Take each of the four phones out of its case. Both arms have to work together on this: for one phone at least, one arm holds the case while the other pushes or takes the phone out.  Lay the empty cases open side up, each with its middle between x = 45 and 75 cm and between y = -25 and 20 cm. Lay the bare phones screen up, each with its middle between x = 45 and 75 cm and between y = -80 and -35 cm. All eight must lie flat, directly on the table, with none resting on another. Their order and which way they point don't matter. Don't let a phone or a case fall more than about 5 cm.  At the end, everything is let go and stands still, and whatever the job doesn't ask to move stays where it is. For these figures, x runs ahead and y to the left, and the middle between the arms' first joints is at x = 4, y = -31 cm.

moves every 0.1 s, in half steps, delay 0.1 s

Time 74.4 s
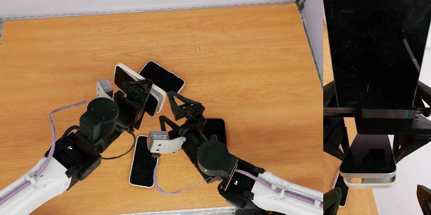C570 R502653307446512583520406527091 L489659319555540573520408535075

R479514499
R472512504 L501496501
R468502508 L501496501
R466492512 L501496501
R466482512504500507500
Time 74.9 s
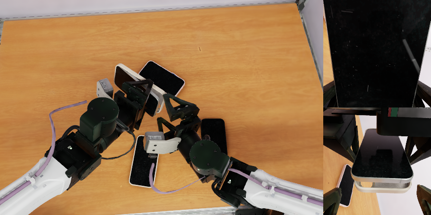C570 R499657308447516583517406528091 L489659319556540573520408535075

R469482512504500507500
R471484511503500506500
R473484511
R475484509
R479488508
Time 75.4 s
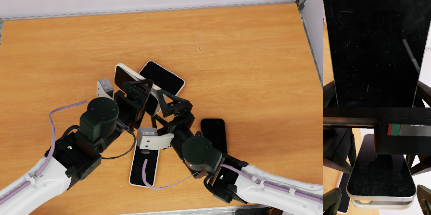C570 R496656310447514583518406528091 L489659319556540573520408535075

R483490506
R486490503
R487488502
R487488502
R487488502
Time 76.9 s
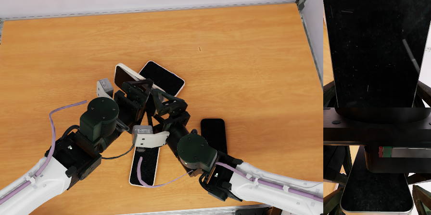C570 R493655310447513584519406527072 L489659319556539573520408534075

R500498500500500500489
R500498500500500500489
R500498500500500500489
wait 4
R501498499 L499502501
L497504503
R503498494 L495504509
R505496491 L493506513
R508496486 L486506523
R511494483 L478506532
R516492474 L463506542
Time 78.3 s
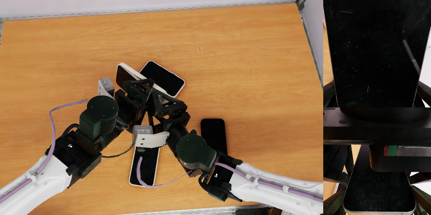C570 R494656311448514585519406527072 L491659319559540570520409535075

R520492467 L446506554503492503490
R527494460500494503490 L425508567503486506490
R533498460 L424510566503490506490
R542502465 L435508554
R546502466 L438510548
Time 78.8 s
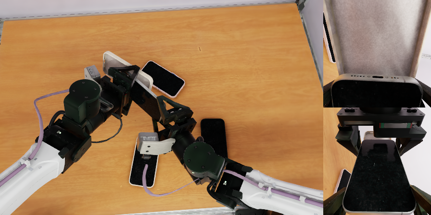C570 R498654305447514583518406527072 L478659331554538575517408534075

R546504466 L436512547497506503490
R546504466 L439510547497506503490
R545502473 L446516542496508504490
R546500480500504506490 L451526537492510506490
R545506505496510513490 L465542533486512517490
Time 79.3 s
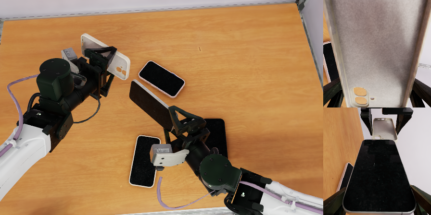C570 R505654299446515583517405528072 L464657343553536577517407532075

R545512526490514516490 L477552530479514527490
R547520553485518522490 L492566520471516539490
R548524568484520526490 L497580509466518548490
R546530571481518529490 L497594497460518553490
R538530567481516532490 L491604489456518558490
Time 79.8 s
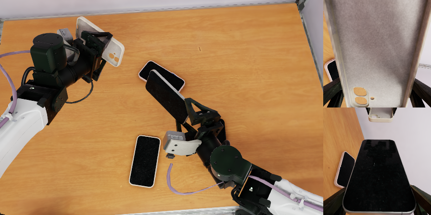C570 R515659309457519588527409533072 L462658353551547572536412533075

R538522561484514537490 L487610479455520559490
R538512558487514540490 L489612471455522559490
R541506558491514541490 L488612461453524558490
R544504558491514541490 L485610455453526558490
R548504557494514541490 L482606450452528556490
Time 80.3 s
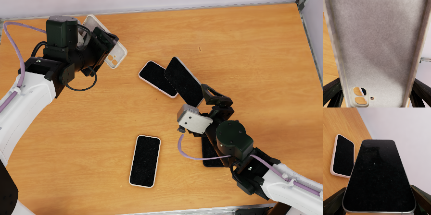C570 R525667321467527591543419540072 L461668356540570559563432538075

R549504553494514541490 L479604444452530556490
R551502551497512541490 L479602438452532554490
R552502547497512541490 L476600433450534552490
R555502544498514542490 L476598427449536551490
R556502540500514541490 L473596424450538549490
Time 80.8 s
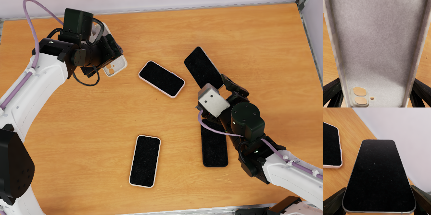C570 R539674331477532592562432539072 L459679355527587541585458533075

R556502537501514540490 L471594420449538548490
R559504534501514540490 L470592416447540547490
R562504531504514540490 L468590415447538544490
R564504528504514540490 L468588412447538541490
R566504524505514538490 L470588413450530535490
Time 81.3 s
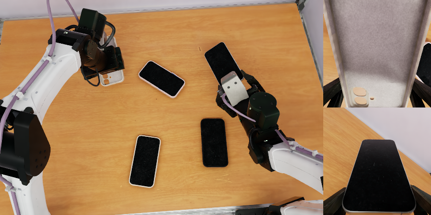C570 R553681338485535593579447532072 L456691351513597521597483518075

R566506518505512538490 L472586416453524529490
R565508515505512538490 L477582423455516524490
R564510511507512537490 L480578428459510519490
R565510507507512537490 L481566435464506515490
R564508503509512537490 L483554437468502514490
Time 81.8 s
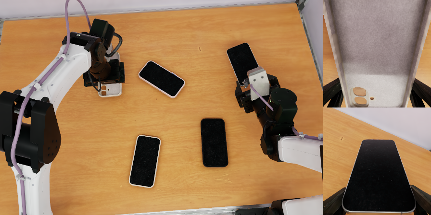C570 R569688341493538592591465521072 L454703346505600507599494510075

R565508498509512537490 L484536441469502512490
R565508498511514535490 L484526444473500511490
R564508494512512534490 L486522445473500511490
R561508491512512534490 L487520444475500509490
R546512492515508528490 L486520442476500511490
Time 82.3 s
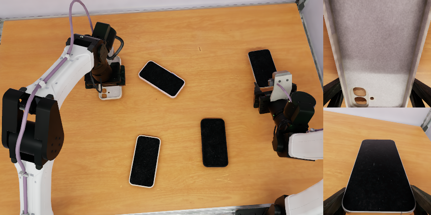C570 R585696340500540591598484507072 L454705346505600505599495510075

R532512492515504522490 L486520442476500511490
R510502496516498515490 L486520445476500511490
R494498497517494508490 L487520449478500509490
R492492500518492504490 L488518458480500506490
R492496500518492501490 L489512468485500505490
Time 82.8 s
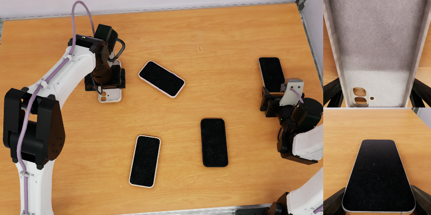C570 R591703339502541591600493501072 L453707341501600499600499509075

R493496499516494501490 L494506480492498503490
R491498497513494501490 L497500494
R493500496510494501490 L497500494
R493504493508494500490 L497500494
R493508493507494501490 L497500494
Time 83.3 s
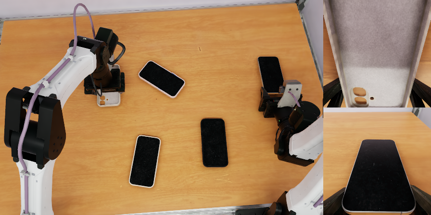C570 R591705340502536593600493501072 L453708340501600496600500509075

R494512492506494500490 L497500494
R494510492504494501490 L497500494
R494508492501494501490 L497500494
R493506490500494500490 L497500494
R493506490499494499490 L497500494
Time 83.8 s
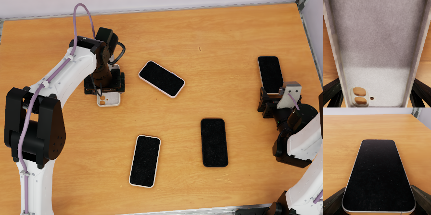C570 R591705340501534594600494501072 L453708340501600496600500509075

R493506490499494499490 L497500494
R493506490499494499490 L497500494
R494506492499494499490 L497500494
R494506492 L497500494
R494506492 L497500494
R494506492 L497500494
R497506492 L498500496
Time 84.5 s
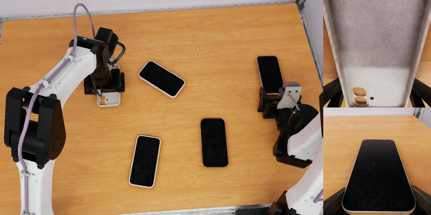C570 R590705340499533594600494503072 L453708340501600496600500510075

R498506493 L498500496
R498508493 L498500496
R498508496 L498500496
R498508496
R500508497
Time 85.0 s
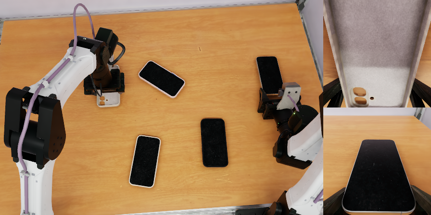C570 R590705339499533594600494503072 L452708339500600496600500510075

R500508497
R500508497
R500508497
R500508497
R500508497
R500506497
R500506497
R500506497497500500517 L500500500499502499516
R500506497497500500517 L500500500499502499516
R500506497497500500514 L501500501501502499514
R497508497 L510500510504502496500
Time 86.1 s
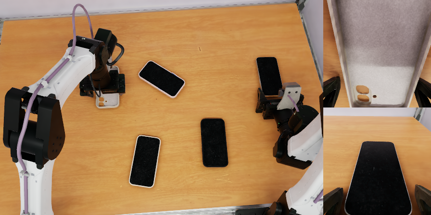C570 R590705339499532595600493503087 L451708338499600493599502511090

R497508497 L513500510504502496500
R497508497 L512500511504502496500
R498500496 L510492512507502496500
R498492496 L512484514508502494500
R498460493 L513454518515502493500
R500428492 L513424524522502491500
R500392497507498496500 L528402526528502491500
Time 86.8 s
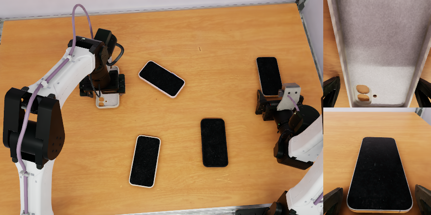C570 R589705336498539592600494504087 L451707337499600492599502511090

R502366510518496490500 L539382537535502489500
R498374517525490480500 L565392539536502488500
R492392520525484471500 L582412536532500489500
R487400526530480462505 L594434532528498491500
R485392533537478458505 L598446530525496491500
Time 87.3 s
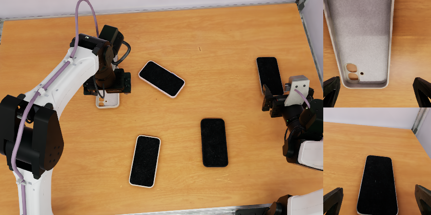C570 R589689336497536593598482510088 L461698335500600499600500506090

R484372540547476454500 L598454527525494491500
R484356543553476451500 L594462523521492492500
R484348540555476448500 L592472519520492494500
R481346534558476448500 L592478516518492492500
R480348530558478448460 L589484510517492494500
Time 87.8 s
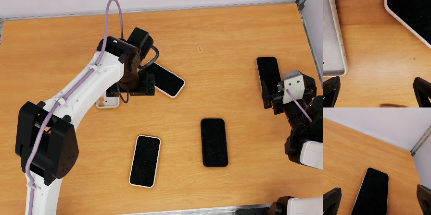C570 R586678339491525597588456519091 L478694332502600502600498504090

R478348526558480448460 L589482508517490494500
R478342523559482446460 L591480509518490492500
R484356520554486460460 L566478518518490492500
R485356516554486460460 L565480515518492492500
R483358512556488459470 L568480512518490492500
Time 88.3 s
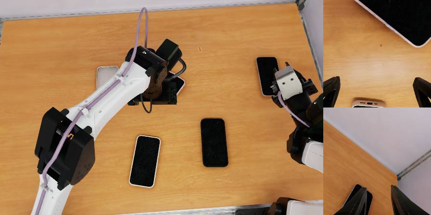C570 R583667341485514598571433520011 L492695325502600503600498503090

R479346508558486453489 L582480506518492492500
R483356509554490463500 L570480511518492492500
R482352505556490462500 L574480504517494491500
R480356500557490460500 L571480501517492491500
R476348494560490455500 L579480498518492490500
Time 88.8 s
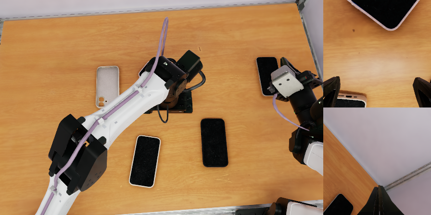C570 R580657341480504598553417514000 L502695320502600504600498503090

R473336491565490452500 L586480491518492490500
R480354492558492462500 L569480500515492490500
R480356489558492462500 L569480497517492488500
R480358484557494460500 L569480497517490488500
R475346477563494455500 L575480488517492488500
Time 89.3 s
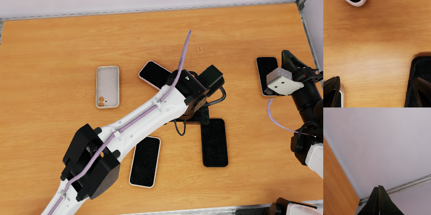C570 R577646340474494596532405503000 L513696312502600505600498503090

R478356479557496466500 L565480498517492488500
R478360476557496463500 L570480490515494487500
R481374476553496468500 L570480487515492487500
R481372474553496468500 L577478480515492487500
R485380475547498476500 L580480474515492487500
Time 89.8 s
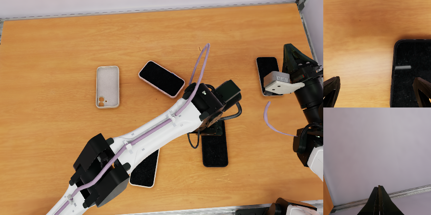C570 R573636338468484593512402487000 L523696304502600507600497502090

R488390478542498485500 L576480470515494487500
R491404483537498491500 L563482483514492486500
R494412486532498495500 L552480494512490487500
R495414487531498496500 L548480504514490486500
R497414486530498498500 L545480507514492486500
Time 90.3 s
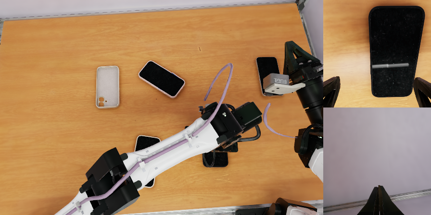C570 R572632337466481592506402482000 L531696294503600507600497502090

R497420486530500498500 L541480506512492487500
R497440486523500499500 L543480507512494487500
R498466490516500501500 L540480513512494487500
R501486496506500503500 L539480515514494486500
R503496500 L537480513512494487500
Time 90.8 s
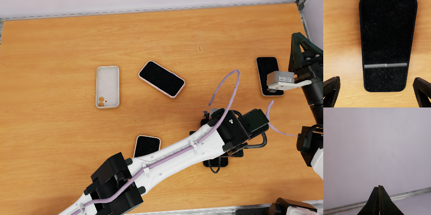C570 R571621335464469588503405468000 L533696291503600507600497502090

R503504503 L537480510512494487500
R503506503 L537480513512494487500
R503506503 L534480519514494486500
R503506503 L532480525514494486500
R503506503 L529480528514494486500
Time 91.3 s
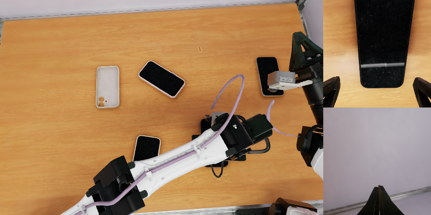C570 R571621335464469588505405468000 L534696289503600508600497503090

R503506503 L528480526512494487500
R503506503 L528480526512494487500
R503506503 L526480525511496486500
R503506503 L525484521508498488500
R503506503 L517490514505498491500
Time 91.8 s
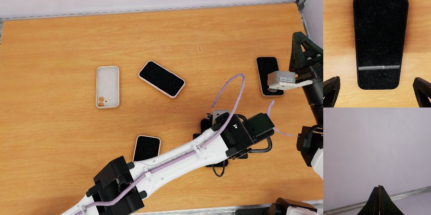C570 R571621335464469588505405468000 L536695291506599512600494504090

R503506503 L510492510503498494500
R503506503 L503498506
R503506503
R503504503
R503504503 L497502497
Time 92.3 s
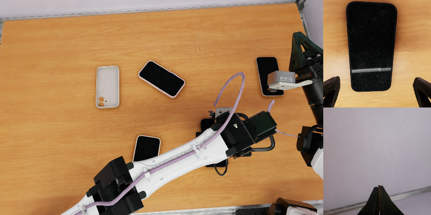C570 R571621335464469588505405469000 L538693292509599513599491505090

L498502496
L498502496
L497502497
hold
L497502497
L497502497
L499512499500502503500
L500522500500502506500
L500522500
L500526503500502506500
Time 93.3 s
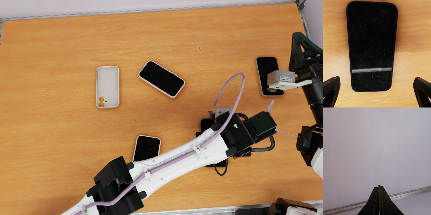C570 R571622335465470588505405469000 L538695292507599513600492505090

L500524506503502506500
L503518506
L503518508504502504500
L504520507503502506500
L503524506503502506500
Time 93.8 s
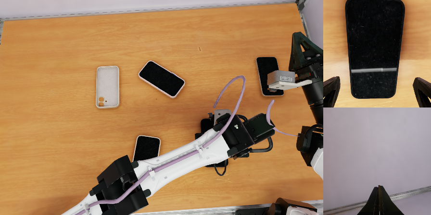C570 R571622335465470588505405469000 L538699292505599513600494505090

L502516504503502506500
L497506503503502506500
hold
hold
hold
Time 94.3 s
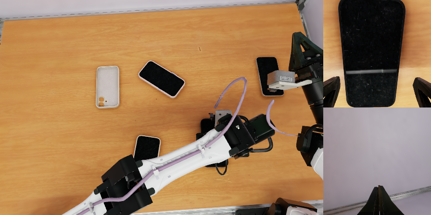C570 R571622335465470588505405469000 L539701293505599513600495505090

hold
hold
L497500497
L498500496
L498500496
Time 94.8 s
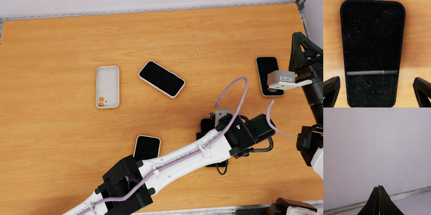C570 R571622335465470588505405469000 L538701293503599514600496505090

hold
hold
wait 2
L499510499
L496520499497500503500
L494520497
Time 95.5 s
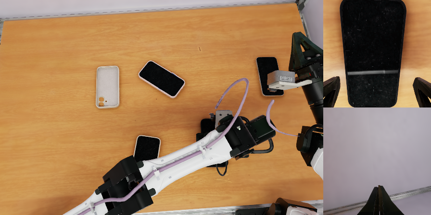C570 R571622335465470588505405469000 L537702292501599514600498504090

L500518500
L499522499497500503500
L499528499
L500528500497500503500
L500528500
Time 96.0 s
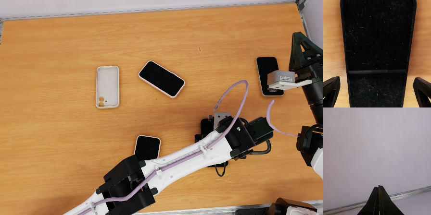C570 R571622335465470588505405469000 L537704292500599513600500504090

L500526500497500503500
L501520501
L503516500
L504508501
L504504501
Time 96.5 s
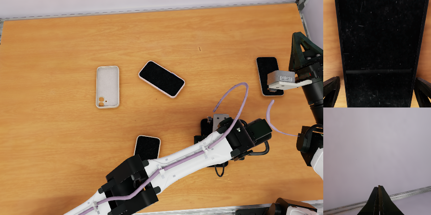C570 R571622335465470588505405469000 L536707292498599512600502503090

L504504501
L506504503
L504504501
L503504500
L500504500
L500504500
L500504500
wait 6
L501504499500500500470
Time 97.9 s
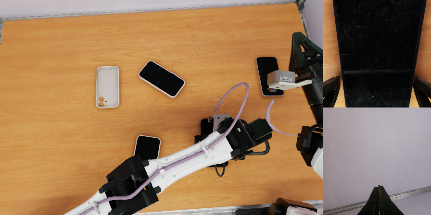C570 R571622335465470588505405469000 L537707292498599512600501503090

L501504499500500500470
L499502499500500500480
L493502499500500503486
L494504497500500503486
L494502497500500503486
L496496499
L497488500500500500490
L500462503503500494490
L506436506507498487490
R490500499500498500500 L500408514505494480490
